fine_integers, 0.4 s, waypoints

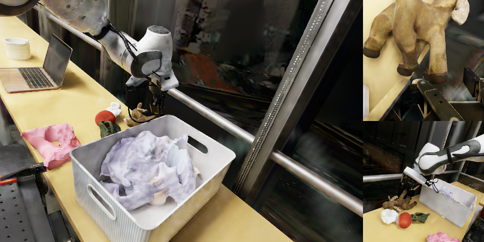R 801 245 114, 29 14 -95, 71 63 31, 51. Camera 299 -412 538, 61 63 -48, 78 -59 22
80081,24517,11357,12024,26483,3761,5132

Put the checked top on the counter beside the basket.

76255,21147,19357,6445,29297,3513,5148
